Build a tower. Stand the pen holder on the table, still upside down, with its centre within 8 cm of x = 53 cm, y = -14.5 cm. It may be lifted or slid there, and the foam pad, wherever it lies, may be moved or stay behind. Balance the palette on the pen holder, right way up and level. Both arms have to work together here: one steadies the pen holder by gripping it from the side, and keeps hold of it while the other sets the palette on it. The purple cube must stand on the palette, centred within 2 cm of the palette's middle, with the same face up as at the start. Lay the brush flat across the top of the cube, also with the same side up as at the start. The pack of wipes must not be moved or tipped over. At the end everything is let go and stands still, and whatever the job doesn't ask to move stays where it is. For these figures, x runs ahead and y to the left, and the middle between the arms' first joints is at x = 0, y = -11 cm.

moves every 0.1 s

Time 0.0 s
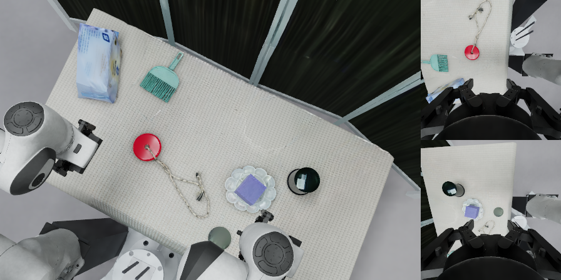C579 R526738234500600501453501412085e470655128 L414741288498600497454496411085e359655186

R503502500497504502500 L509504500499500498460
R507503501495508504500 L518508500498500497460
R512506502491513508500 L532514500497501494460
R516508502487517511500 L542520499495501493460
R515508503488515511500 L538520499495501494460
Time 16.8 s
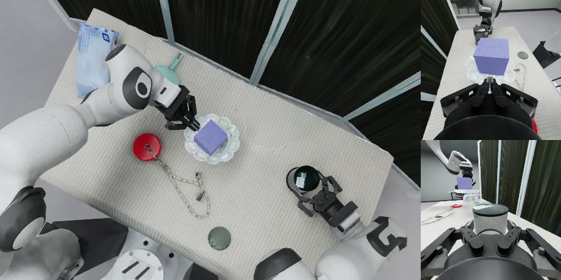C579 R573794276437510577578501563080e544693205 L489772313558571459443499418003e400660255

R453500518
R449500520
R463499514500501496490
R464499513500501496490
R464499512500502496490
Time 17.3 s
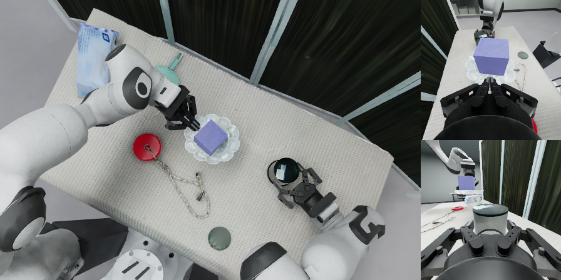C579 R558794283436510576577502564080e538688209 L489772313558571459443499418003e400660255

R459499514500502496490
R466500511500501497490
R462500513500501496490
R461501514500501496490
R457501516500501496490
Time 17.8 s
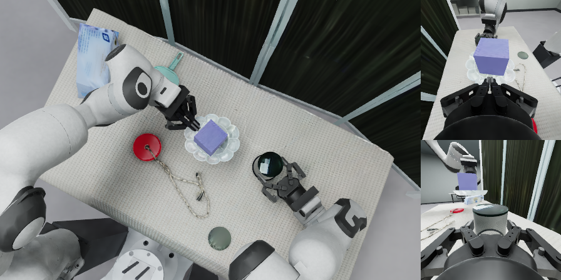C579 R545794288437509577578503563080e533684211 L489772313558571459443499418003e400660255

R465501512500500496490
R463500512500500496490
R462500513500500496490
R458500515500501496490
R465500512500501496490e491488496
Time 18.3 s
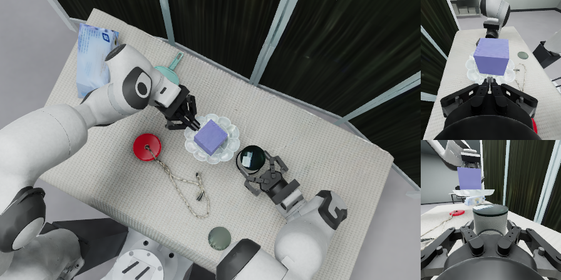C579 R532794292437509577578503563080e528681212 L489772313558571459443500418003e400660255

R463501512500500496490e491489497
R461500513501500496490
R459499515501500496490
R467500511501500496490
R464500512500500496490
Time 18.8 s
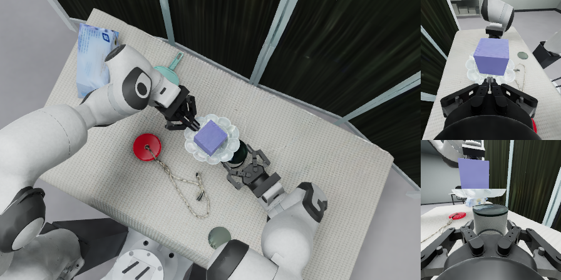C579 R517794298437509577578503563080e523679214 L489772313558571459443499418003e400660254

R462500513500500496490
R461500514500500496490
R463504513501500496490
R467508511501500496490
R478514507501500496490 L501504499
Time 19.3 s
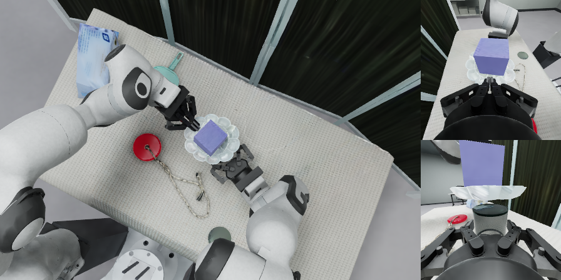C579 R505795302437509577578503563080e519678216 L488772313558571459443500418003e400660254

R488519504500500496490 L502508497501500501497
R495517503500500496490 L503512496
R499514503501500496490e510508502 L504514495
R499510504501499496490e509507500 L505515496
R499507505501499497490 L505516497
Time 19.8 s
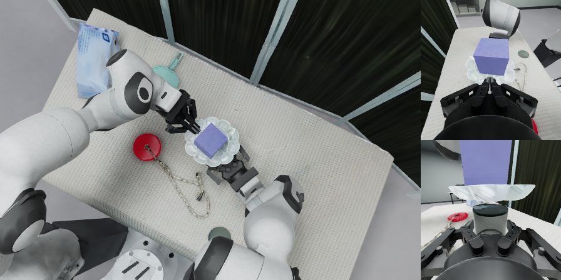C579 R502798302438511578578503562080e519679217 L489775311557572460443500418003e401660254

R500506505501499497490 L504513499
R500506505502499497490 L504514501
R500505504502499498490 L505514501
R500504502 L505514502
R499503500 L505515502
